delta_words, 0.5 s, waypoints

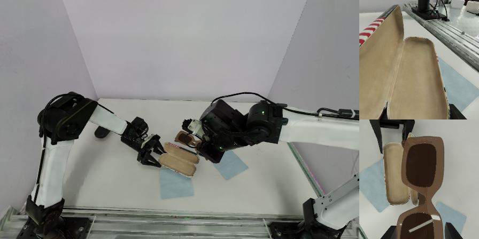R 83 442 375, -35 81 48, 52 -25 81, 46. L -67 596 438, 86 28 -43, -44 -6 -90, 55. Camera 656, 1 65 76, 100 -1 0

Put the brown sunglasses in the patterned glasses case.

R left 50 down 83 near 9 tipnear 1 ccw 11 close 4 L tipaway 0 close 10
